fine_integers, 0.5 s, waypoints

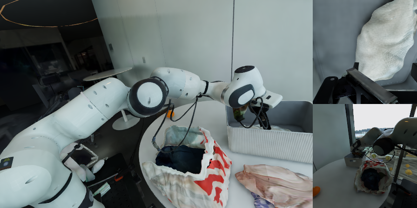R 878 -124 95, 37 -14 -92, 75 63 20, 83. Camera 205 -387 557, 36 84 -40, 86 -46 -20
87837,-12435,9533,12030,24585,473,8262

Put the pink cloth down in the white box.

87779,-12209,9674,11909,24674,384,8799
